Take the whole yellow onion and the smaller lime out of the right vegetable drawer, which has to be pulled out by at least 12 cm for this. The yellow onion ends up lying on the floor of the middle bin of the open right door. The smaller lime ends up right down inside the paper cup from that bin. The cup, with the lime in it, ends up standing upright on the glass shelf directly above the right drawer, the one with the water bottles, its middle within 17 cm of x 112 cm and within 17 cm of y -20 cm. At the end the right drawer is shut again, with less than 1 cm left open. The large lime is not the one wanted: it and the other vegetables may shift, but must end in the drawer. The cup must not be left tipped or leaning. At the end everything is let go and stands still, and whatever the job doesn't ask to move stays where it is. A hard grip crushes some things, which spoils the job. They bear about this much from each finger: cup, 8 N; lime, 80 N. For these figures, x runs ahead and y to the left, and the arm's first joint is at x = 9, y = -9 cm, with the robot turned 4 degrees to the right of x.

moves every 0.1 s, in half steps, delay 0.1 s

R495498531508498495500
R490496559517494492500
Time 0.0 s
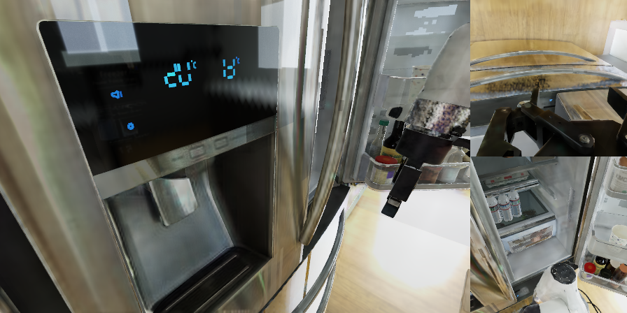C525 R575581344473596493438477425088e679500269

R485494590525492487500
R484492586523492488500
R481492594523492486500
R480492602525490485500
R479490613529490485500
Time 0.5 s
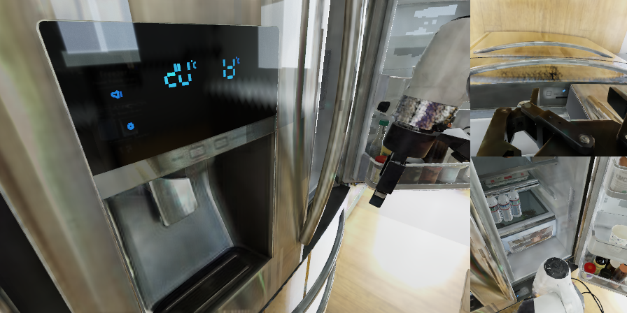C525 R574581355478597504440489421088e674497272

R481492596523490488500
R481492596523490486500
R480490602525490485500
R479488613529490485500
R481490594525492487500
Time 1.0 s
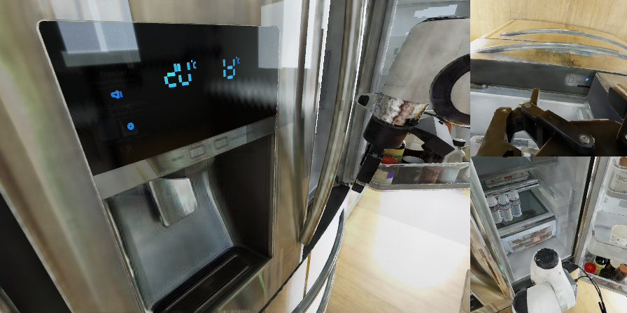C525 R571580371484597517443505418088e665493277

R479490597525490487500
R480490600525490485500
R479486611529490485500
R479488595523492488500
R477490597523492488500
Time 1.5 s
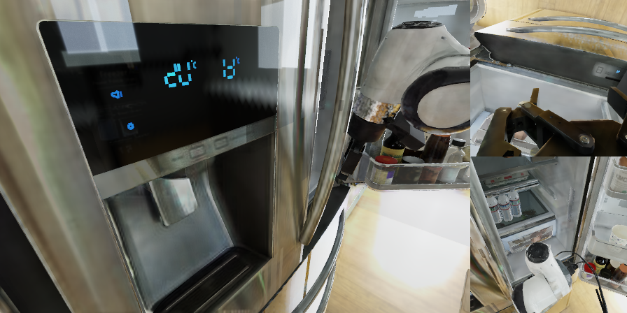C525 R569579387491595531449522417088e656490283

R476488601525492487500
R475486611529492487500
R477490593523494490500
R475490595525494489500
R474490599527494489500
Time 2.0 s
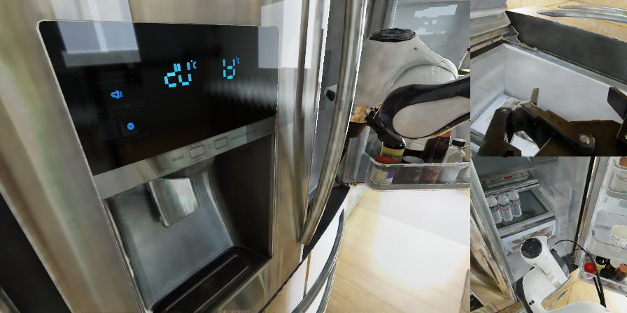C525 R567577402496590544455538419088e648489290

R473486609531492489500
R476490583523494492500
R475492587523494492500
R471490591527494491500
R469488596529492493500
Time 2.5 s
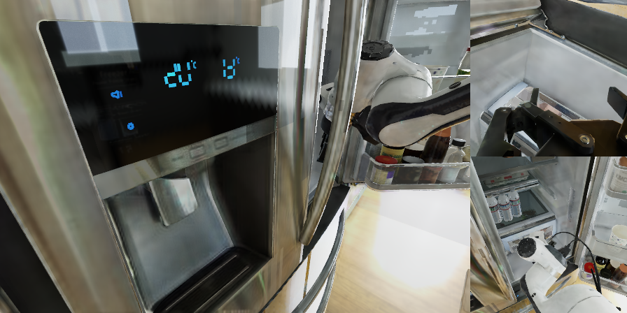C525 R564577416500582557463553424088e641489298

R466490602535490492500
R462492606537490492500
R467494590532492495500
R463494590534490497500
R459492593540488496500
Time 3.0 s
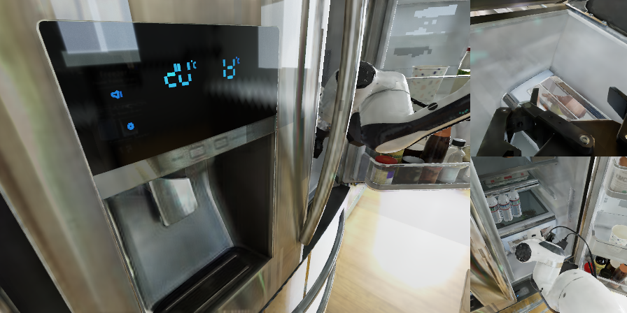C525 R561576432502568573471570435088e635491307

R455494595546486497500
R451498591548484497500
R450502581548484501500
R451502573548486501500
R452502559551486505500
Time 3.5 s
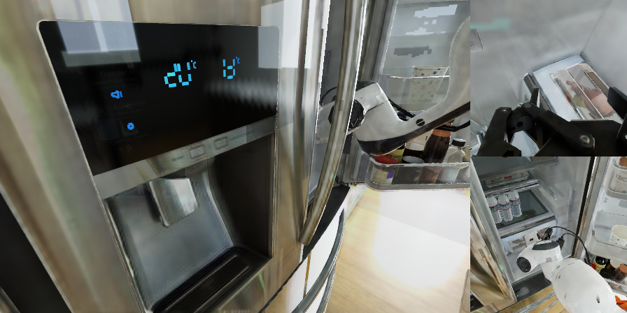C525 R555576446496545589479587456088e629494317

R446502546553486507500
R442502528553484509500
R441504516553482511500
R444508506553480511500
R450512499553480511500
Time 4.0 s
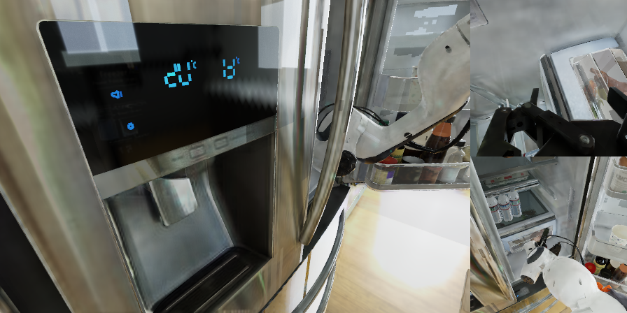C525 R548577452487513598480597485088e623498324

R465508495537486508500
R469508493535486509500
R471500495533488509500
R471498495533488509500
R479502494525490506500
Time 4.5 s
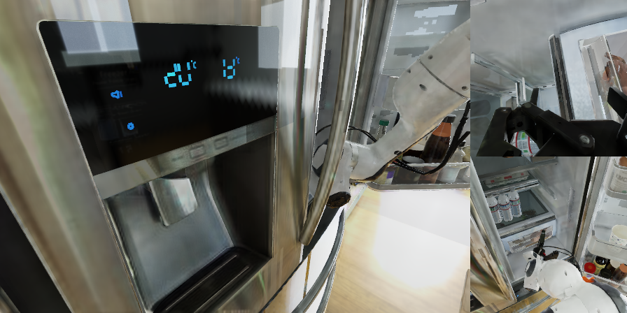C525 R542580452478488597476597507088e616504330

R479504494523490506500
R480500496523490506500
R480498496527490505500
R478502498527490505500
R482504500520490504500e461530510
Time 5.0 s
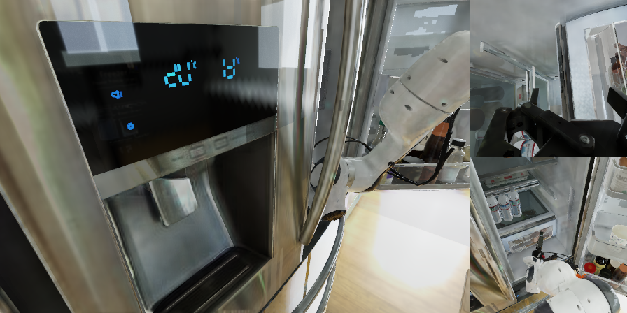C525 R539581451474473593473594520088e612508334

R484502502514492503500e468522503
R486494503508494503500
R486488503506496501500
R488488503504498502500
R492490505
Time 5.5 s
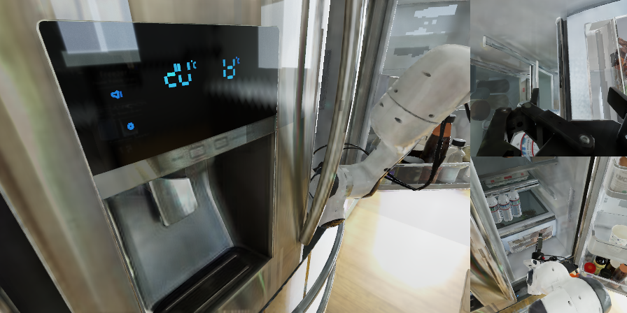C525 R538582451472467590472593525088e608511336

R492492503
R494498503
hold
hold
hold
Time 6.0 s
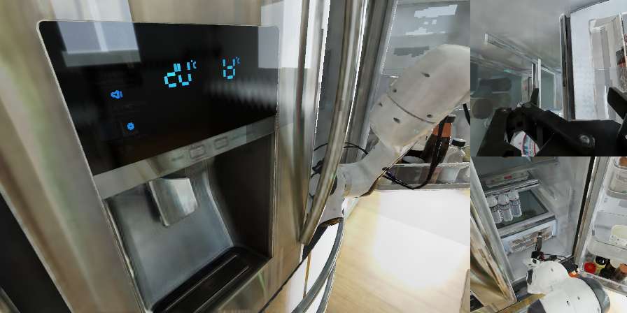C525 R537581451472466590471592526088e607511335

hold
hold
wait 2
R483496516
R465492532500498500500
R450494545
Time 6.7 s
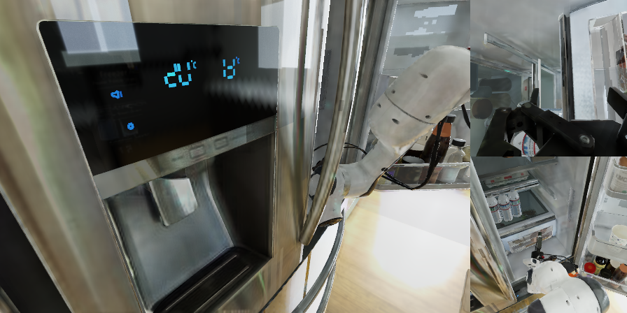C525 R536580452472465589470592527088e606513336

R443502554
R451504549e465536512
R458504542e466530505
R471490529
R482476518
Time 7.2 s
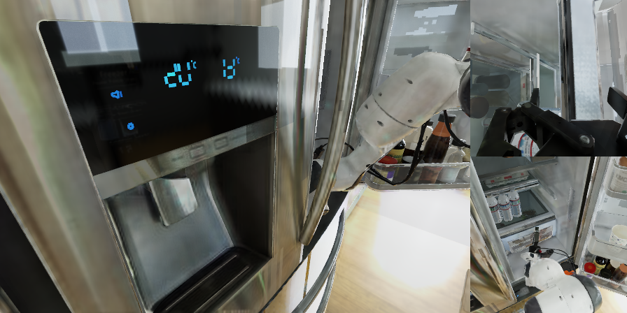C525 R527578459470464588470591527088e603516338

R493470513496504498500
R501468510494506499500
R514478499494506499500
R523486490494506497500e505474469
R547486467494506497500e514458456
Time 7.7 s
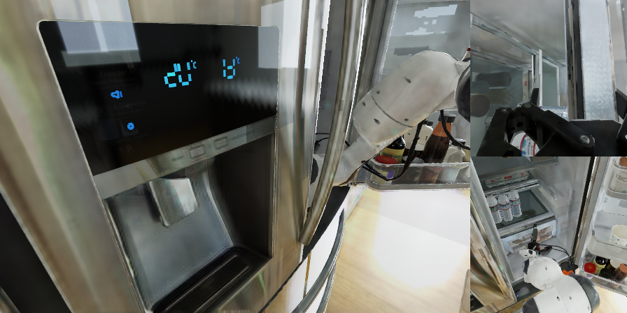C525 R525575460469463588469591528088e602516337

R569486447494506499500
R569486447492506501500
R584484435494506503500
R593480426494506503500
R599480420496506502500
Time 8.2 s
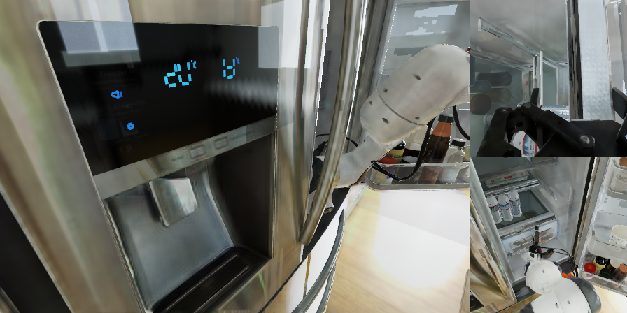C525 R531576455469464588471592527088e603513333

R604480413496506502500
R608478411498506502500
R606478411e558436434
R606476411e562438434
R607476409
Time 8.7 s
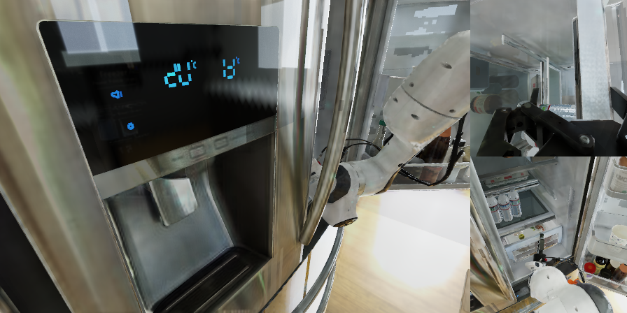C525 R545576443469465588471592527088e609505326

R606476411
R606476411
R606476411
R604476413
R604476411
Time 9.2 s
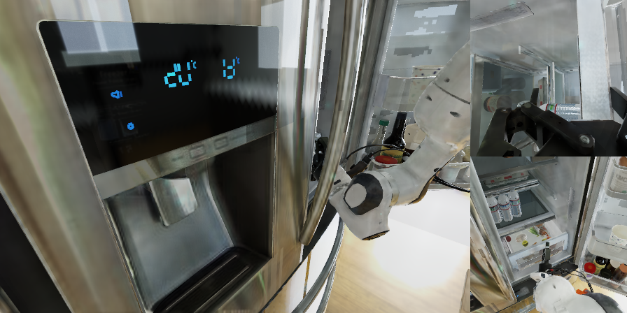C525 R557576432470465589471592526088e616499320

R602476413
R596474418
R582474432
R572476441
R563478447
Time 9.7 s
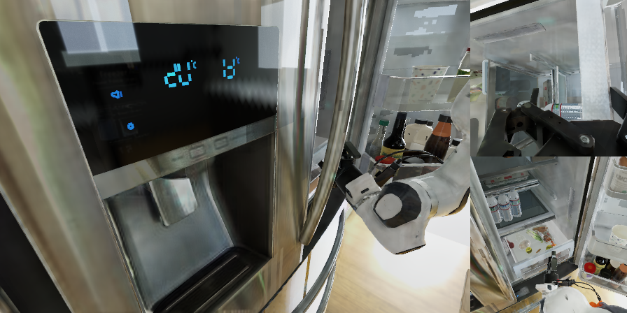C525 R569576421470466589471592526088e624495315

R552478459
R541488468
R532496477
R526502481
R523504486
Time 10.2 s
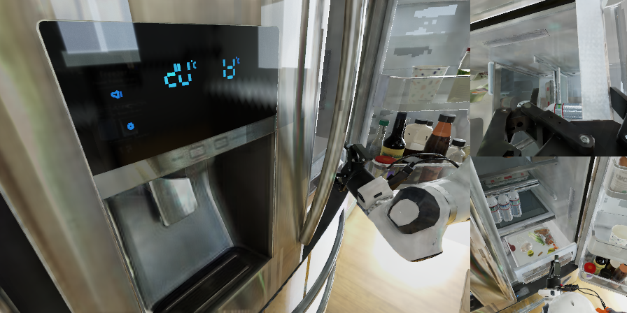C525 R574576416471466589471592526088e627493313

R521508486
R521514488
R519520488
R517522490
R515518492
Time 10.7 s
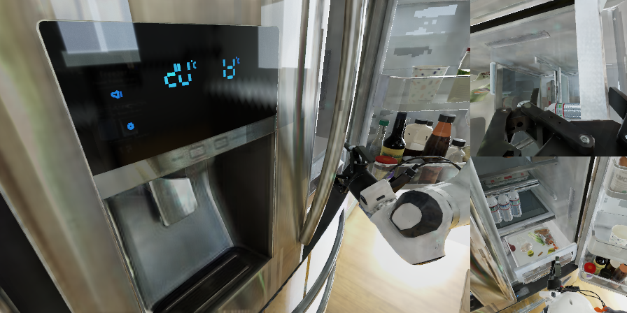C525 R575578416471465589470592527088e626494313

R513514493
R513508493
R511506493
R511504493
R511504493
R511504493
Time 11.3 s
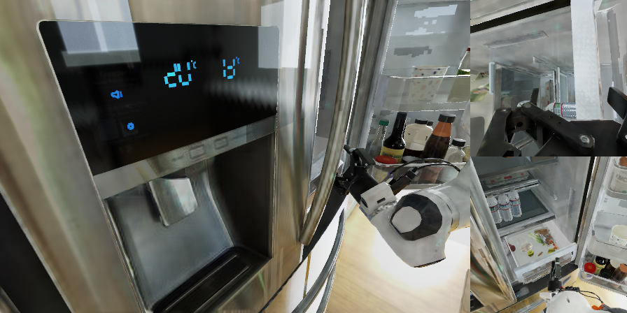C525 R575579415470465589470592527088e624494314

R509504493
R506502495
hold
hold
hold
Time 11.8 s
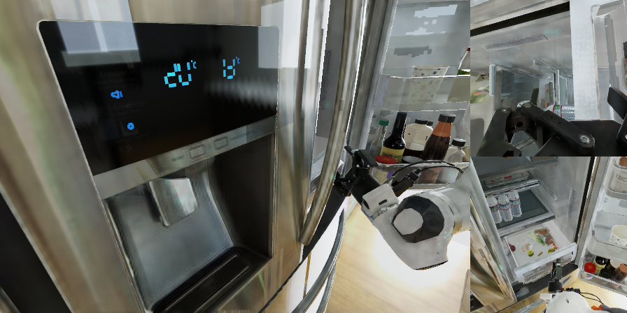C525 R576580414472465589471592527088e625494313

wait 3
R520486482496498502500
R538474462492498505500
R544470455491498507500
R532434459479496514500
R515404466468492521500
R505374471461490528500
R509352469459490532500
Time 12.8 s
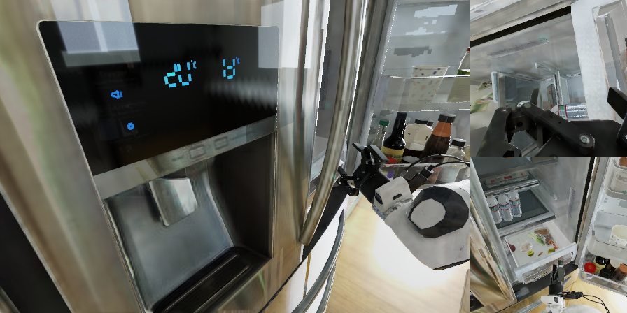C525 R578572410472475593461591513088e644491301

R532354457457492530500
R551366449457494530500e720578325
R576386438456496526500e697608322
R596398430456496526500
R602416432462498522500
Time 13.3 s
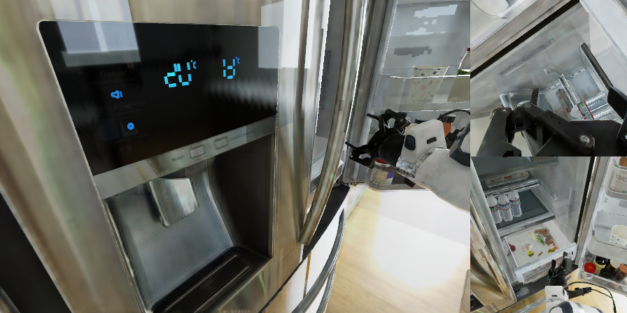C525 R584553404474495596444582489088e676497277

R602428438468498521500
R593444444476500517500
R592448459474504521500
R591448469472508523500
R593442487471512527500e381532379
